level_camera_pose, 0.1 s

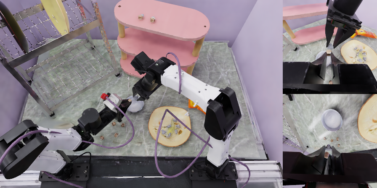R -4 793 462, -18 95 25, 69 30 -66, 20. L -46 788 429, 69 1 72, 72 0 -69, 13. Camera 947, 1 86 51, 100 -1 0
R499698366482595525569530434020 L488697357569501572572500431013

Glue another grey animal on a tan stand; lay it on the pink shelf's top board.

R498698365481595525568531434009 L488698357570502572572500430006
